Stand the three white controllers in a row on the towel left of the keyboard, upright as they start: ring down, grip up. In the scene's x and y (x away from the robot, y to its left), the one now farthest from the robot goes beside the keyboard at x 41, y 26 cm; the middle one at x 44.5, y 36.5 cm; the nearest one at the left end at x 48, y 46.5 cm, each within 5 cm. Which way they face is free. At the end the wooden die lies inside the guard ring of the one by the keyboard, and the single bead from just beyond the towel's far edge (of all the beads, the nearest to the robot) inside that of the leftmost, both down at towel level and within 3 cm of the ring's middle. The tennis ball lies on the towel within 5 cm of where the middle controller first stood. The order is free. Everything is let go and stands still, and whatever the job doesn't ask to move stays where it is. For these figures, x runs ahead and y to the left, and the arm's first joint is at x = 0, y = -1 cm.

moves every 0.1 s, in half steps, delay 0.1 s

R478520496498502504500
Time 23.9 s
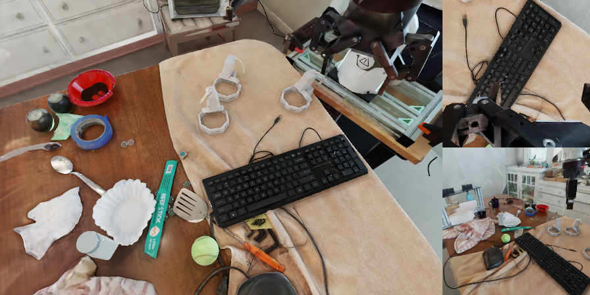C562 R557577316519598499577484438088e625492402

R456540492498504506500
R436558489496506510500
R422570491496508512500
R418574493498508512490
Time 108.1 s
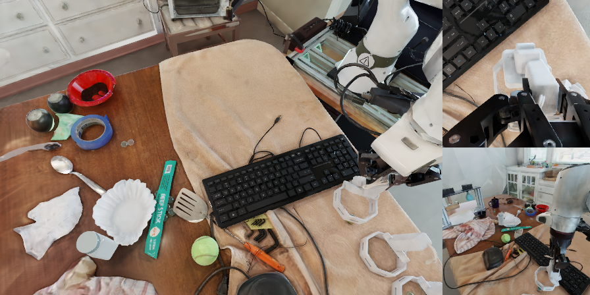C562 R587624288512599494594487468028e617494382

R510540470
R506530476
R502520480
R498508482
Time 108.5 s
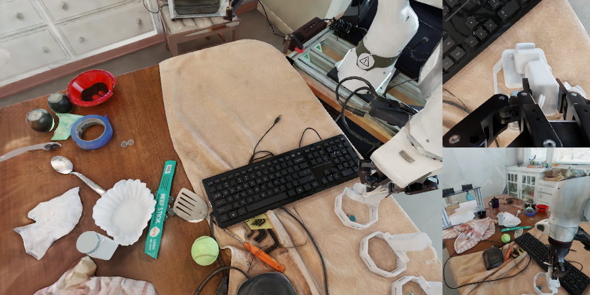C562 R589630286513599494593486467028e615495379

R496508484
R496510484
R496512484
R496514486
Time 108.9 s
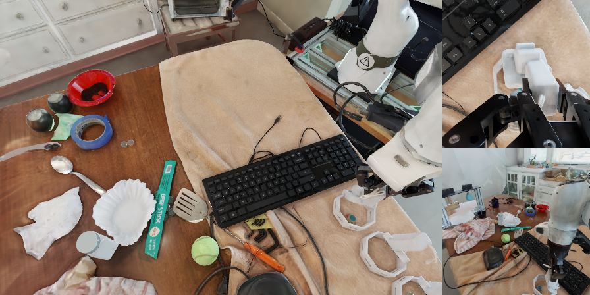C562 R589633286513599493593486467028e613495376

R496512488
R496510488
R496510488
R496510488
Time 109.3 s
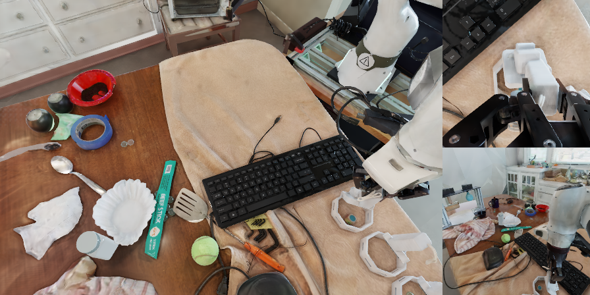C562 R589635285513599493593485466028e612496375

R496504488
R496500490
R496500490
R496500490
R496500490
R496500490
R496500490
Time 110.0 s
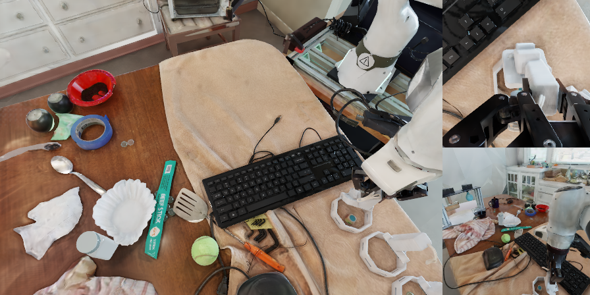C562 R589636285513599493593486466028e612496374

R496500492
R496500494
hold
hold
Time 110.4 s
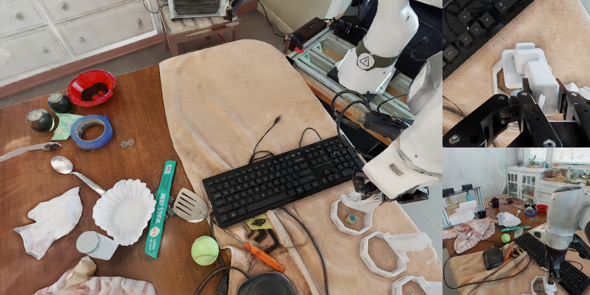C562 R589636283512599493593486466028e611497373

R498500506
R500500506
R500500506
R500500506
R500500508
R500500508
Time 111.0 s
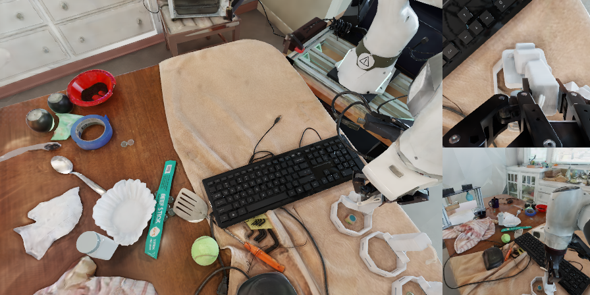C562 R588636283512599494593486466028e611497373

R500500506
R500500506
R500500506
R500500506
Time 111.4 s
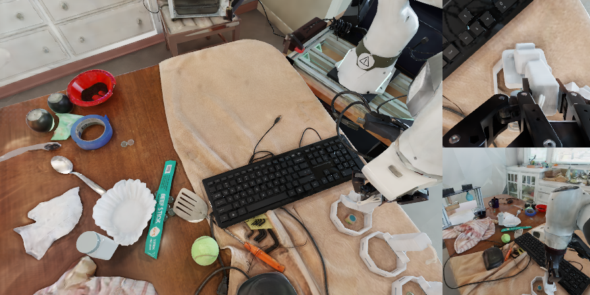C562 R588636283513599494593486465028e611497373

R500500504
R500500504
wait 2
R500500504500500500530
R500500504500500500530
R500498504500500500530
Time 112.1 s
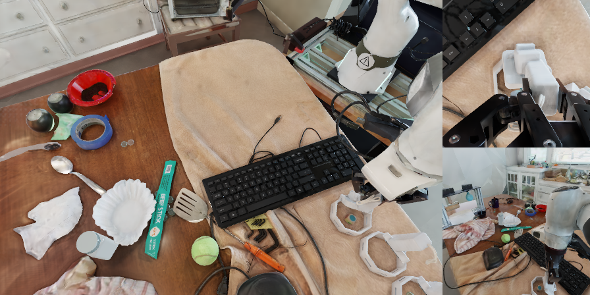C562 R588636284513599495593486465037e611497373

R500494496498500502521
R496462494498500502512
R492432496
R476410492
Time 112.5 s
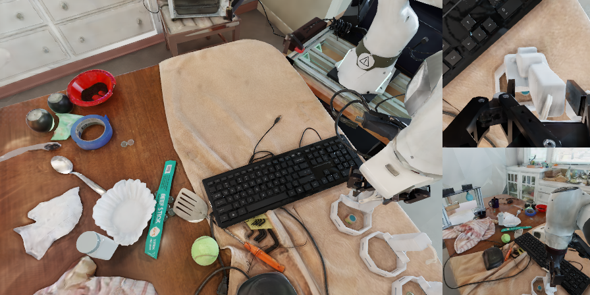C562 R588635285513599496593486465058e612496374

R460396488496502502500
R438410480496510502500
R422430475498518504500
R408460471500524504500
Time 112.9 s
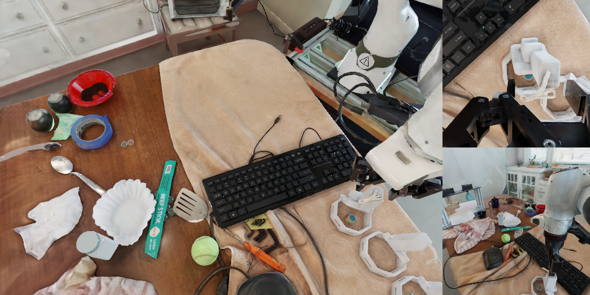C562 R581622284512599495592487462058e614495379

R402482465502528502500
R402498459502530502506
R402508451504530500506
R402516447504530500508
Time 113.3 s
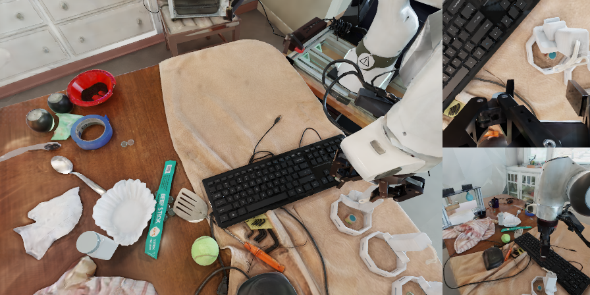C562 R567620282508600495586490449064e610496377

R402520445504530500500
R400522445502530502507
R400524447502530502500
R402526447502530502507
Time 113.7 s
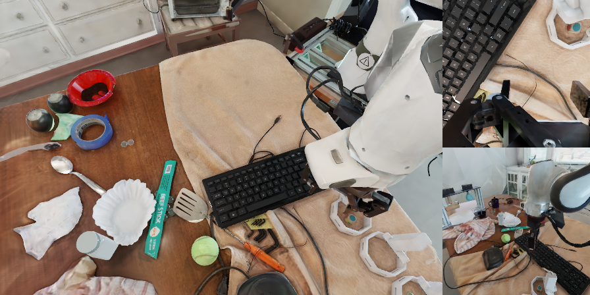C562 R553622278506600496578493437072e603499371

R402528447502530500500
R402528447502530500506
R400528445502530500500
R400530445502532502507
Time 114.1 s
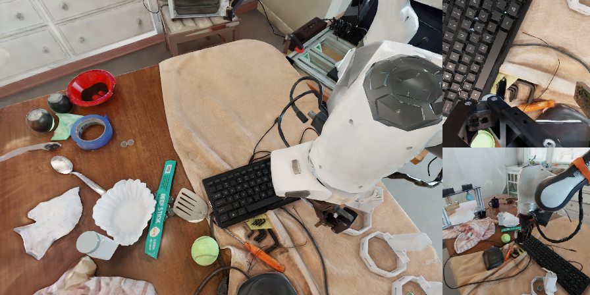C562 R540626274504600497568495426079e596505364

R400530445502532502500
R400530445502530502507
R400530445502530502500
R400532445502530502500
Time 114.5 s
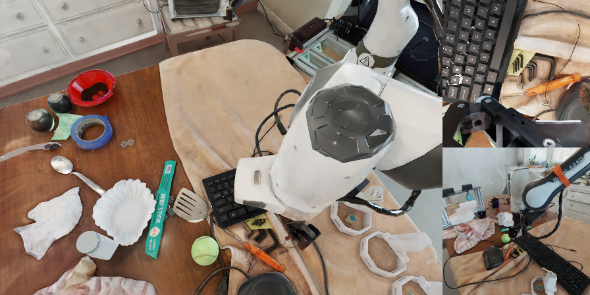C562 R526629270502600498556497417087e590511357

R400532445502530502500
R400534443502530502500
R402534443502530502500
R426526451500522502500
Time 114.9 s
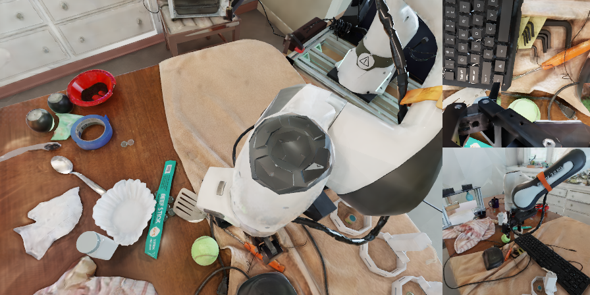C562 R512633267500600500543500410087e584520351

R434524453500514500500
R442522456498508500500
R444518458498506498500
R452518464
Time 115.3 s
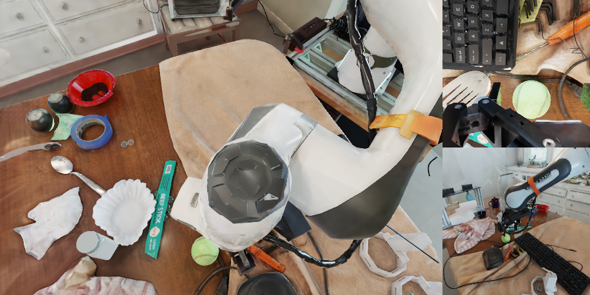C562 R504635263499600501538502408087e579527347

R456518466
R462516468
R468514470
R472512472
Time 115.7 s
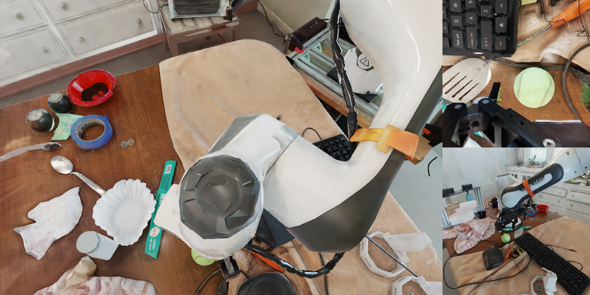C562 R499637262499600502537502407087e576533345

R474512474
R474512474
R474512476
R480512478
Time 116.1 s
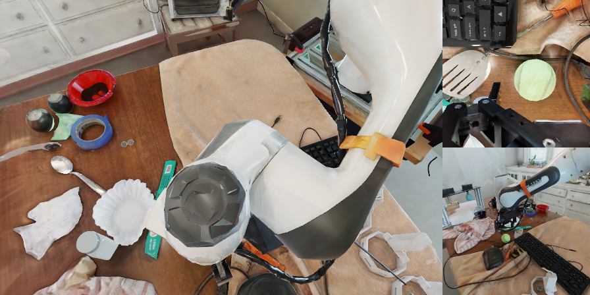C562 R496638260499600502536502407087e575537344

R486510480
R490508480
R494506482
R496506484
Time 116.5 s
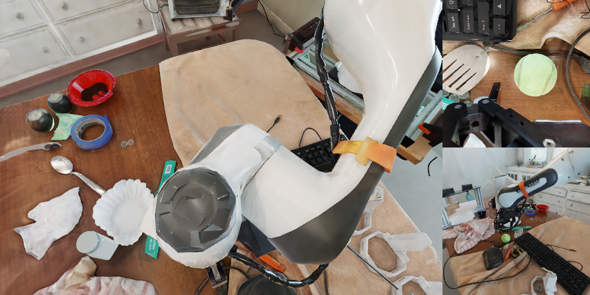C562 R494638259499600502536502407087e574539343

R500506488
R502504492
R504500494
R504498498
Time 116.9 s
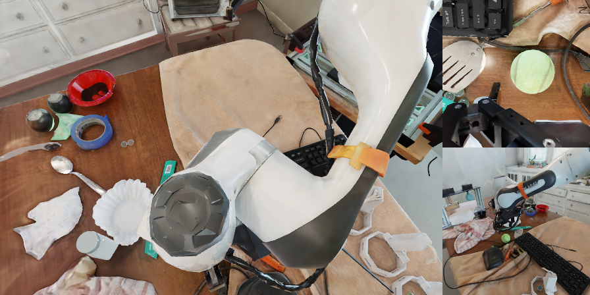C562 R494639258500600501536501407087e573541343

R506496498
R504498500
R504498502
R502498502
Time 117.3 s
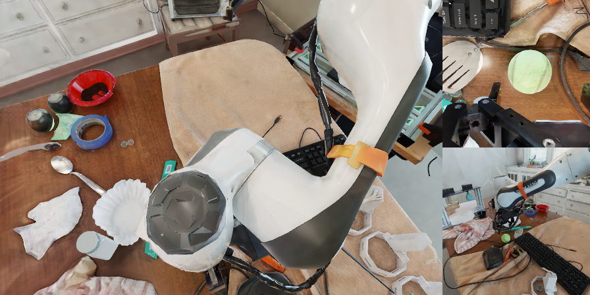C562 R494639257500600500537500407087e573541343

R502498504
R502498504
R502498504
R502498504
R502498504
R502498504
R502498504
R502498504
R502498504
R502498504
R502500504
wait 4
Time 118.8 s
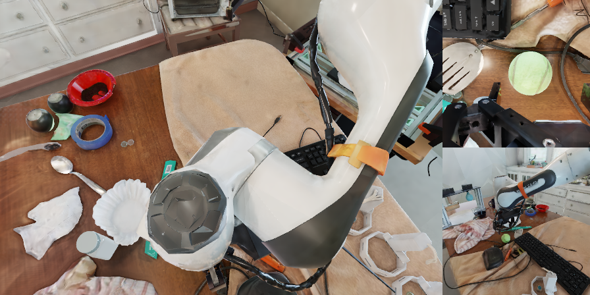C562 R494639258501600500536500407087e573541343

hold
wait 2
R496520502
R492538506
R492554504
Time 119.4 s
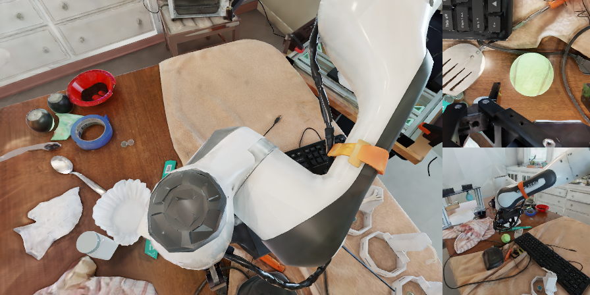C562 R495640259501600501536500407087e573541343

R490562500
R490562492
R488556488
R488546486
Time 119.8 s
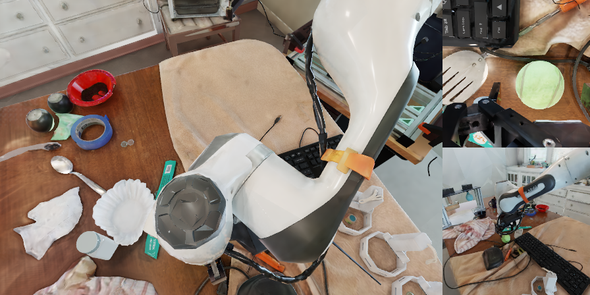C562 R495647261501600502536501407087e572542343

R486538486
R486534486
R486532486
R486534486
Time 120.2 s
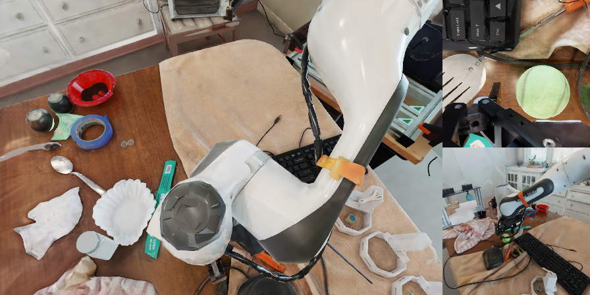C562 R495650261501600502536501407087e572544342

R486530484
R486526484
R486522484
R486520484
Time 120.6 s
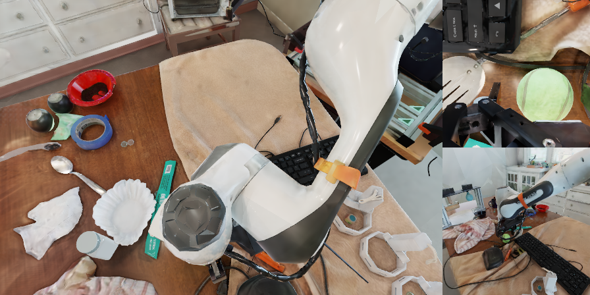C562 R495653261501600502536501407087e572545342

R486518484
R486516484496500504460
R486516484496500504460
R486516484496500504460
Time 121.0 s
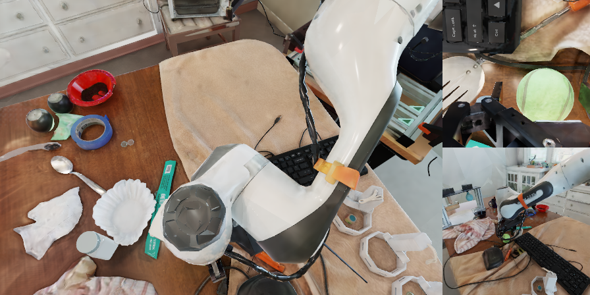C562 R495653261501600501536501407073e572545342

R488514486498500502460
R490512490498500502460
R500500500500500500500
hold
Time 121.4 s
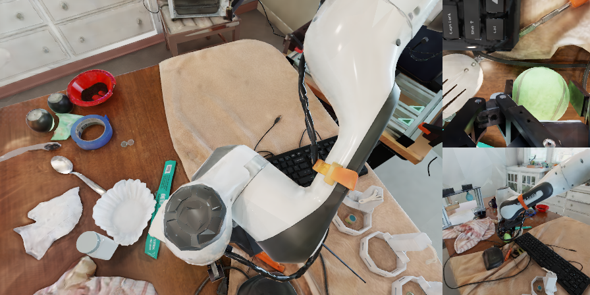C562 R494653260500600501536501407062e571545342

R500500500500500500514
hold
R500470500500500500460
R500440502500500500460
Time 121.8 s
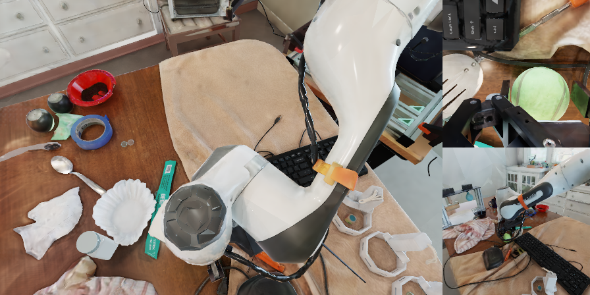C562 R494653260500600501536501407071e572545342

R502416516500500500460
R508400532502500498460
R518410562502500496460
R525426586504500496460
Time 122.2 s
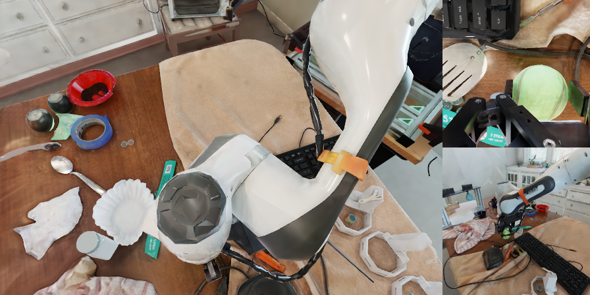C562 R492643261498600499536500407062e573539344

R533450606
R535468616
R537480616
R537486614
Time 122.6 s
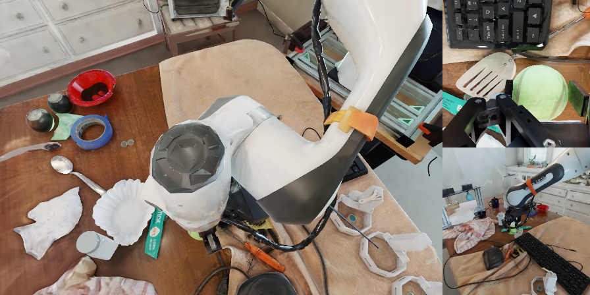C562 R493638275500600502536502407062e575528350

R537488612
R537486610
R537484608
R537482606
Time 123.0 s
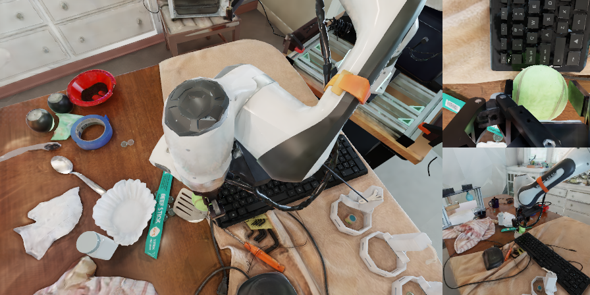C562 R495639291500600502536502407062e578520357

R535482604
R535482604
R533482602
R533482602
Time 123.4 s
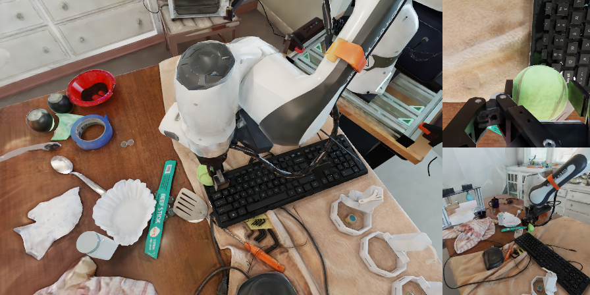C562 R498639306501600503536502407062e581513364

R531482600
R531482598
R529482596
R529482596
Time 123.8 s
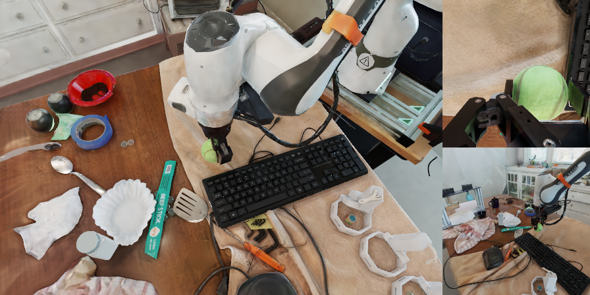C562 R500639322501600503535502407062e584507371

R529482594
R527480594494498502490
R527480594494498502490
R525480594
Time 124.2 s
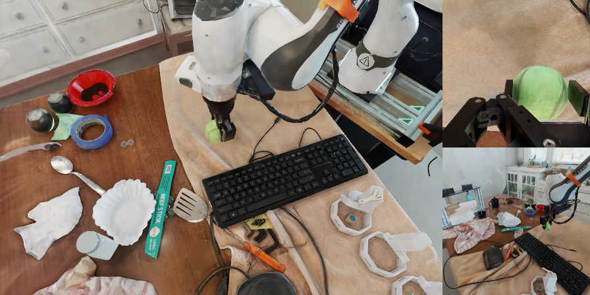C562 R503639336501600502535501406062e587503377

R523482594
R523482592
R523482590
R521482590
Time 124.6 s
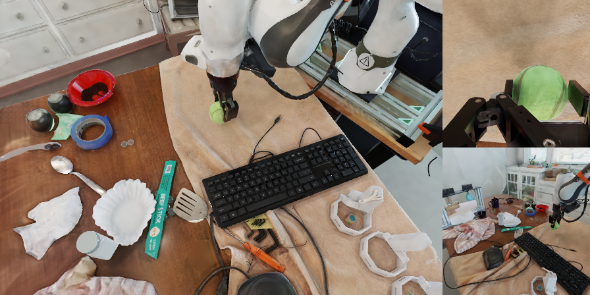C562 R505639352502600501535501406062e591500383

R521482590
R519482590
R519482590
R517484590
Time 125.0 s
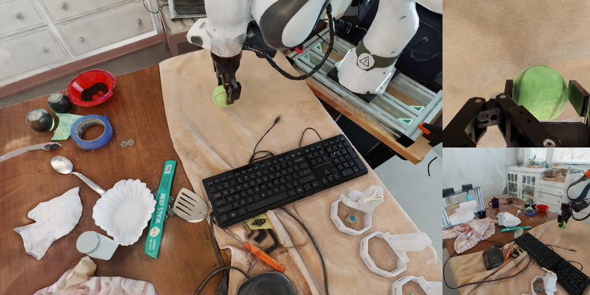C562 R507638366502600501535500406062e594498388

R517488590498496504490
R515494590498496504490
R513514580498496504490
R511526568
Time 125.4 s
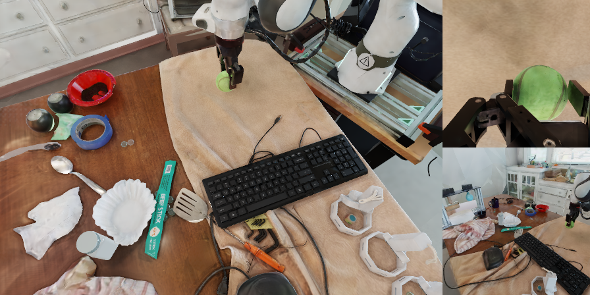C562 R510640382502600500535500406062e595497393

R508526544
R502532522
R496536508
R490538500
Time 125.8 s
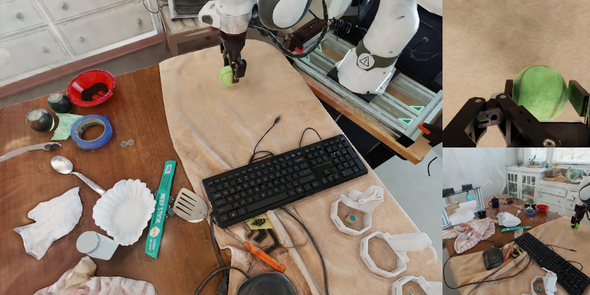C562 R512644387501600499535499407062e594497393

R490538500
R488532498
R488526496
R486518496
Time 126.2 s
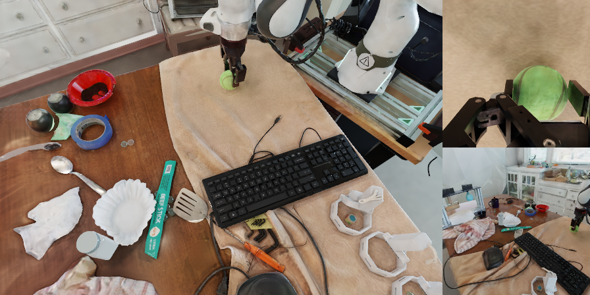C562 R512649387501600500536499407062e590499392

R486512494
R486512494
R486514494
R484516494
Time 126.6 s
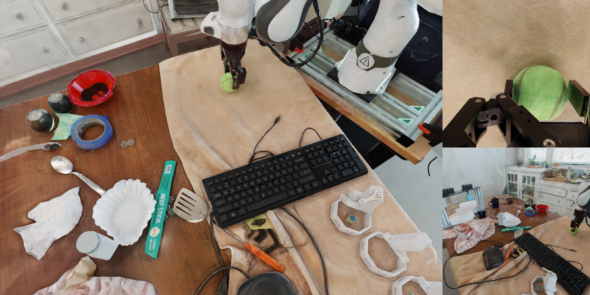C562 R512652387501600500536499407062e589500391

R486512496
R484508496
R484506496
R484506496
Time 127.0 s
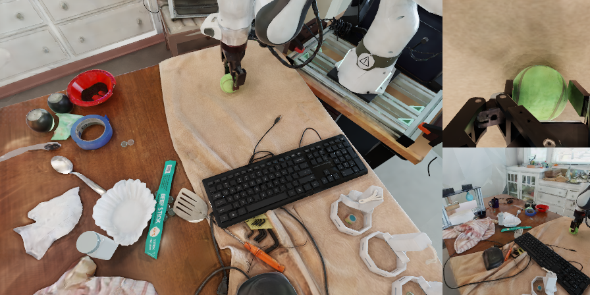C562 R513652387501600500536499407062e588500391

R484506496
R484506496
R484506496
R484506496
R484504496502498502525
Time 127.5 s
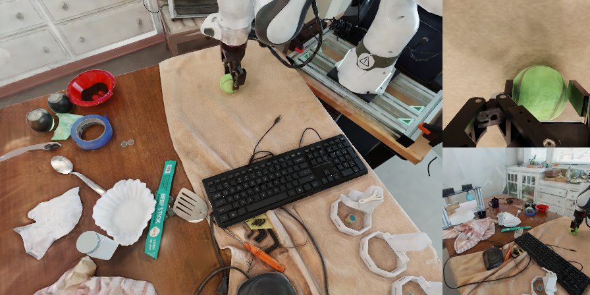C562 R512652387501600500536499407062e588500391

R484500496502498502526
R484500496502498502526
R486498494502498502518
R488468494502498502509
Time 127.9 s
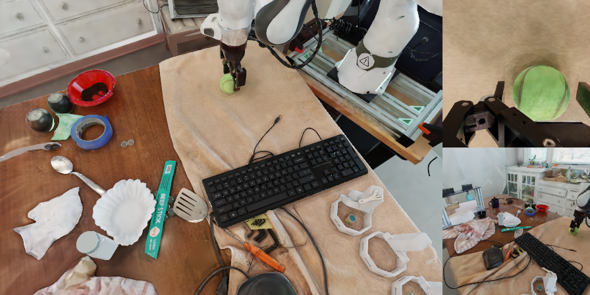C562 R512652388501600500536499407088e588500391

R488438494
R490408494
R496386496
R502380496
